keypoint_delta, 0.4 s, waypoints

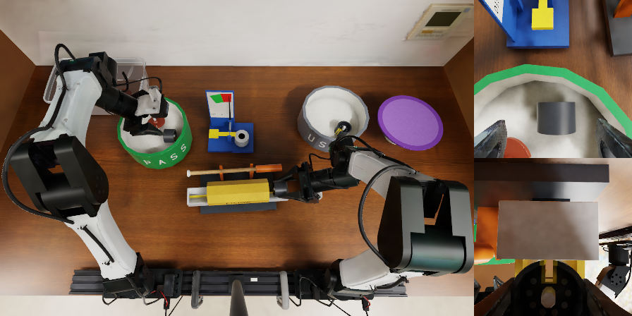R 124 690 200, -87 50 -5, 6 1 -100, 44. L -220 628 375, 57 82 5, -1 7 -100, 62. Camera 785, 0 92 39, 100 0 0

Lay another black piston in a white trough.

R500507501501501487499497508 L500500500500500505500501496
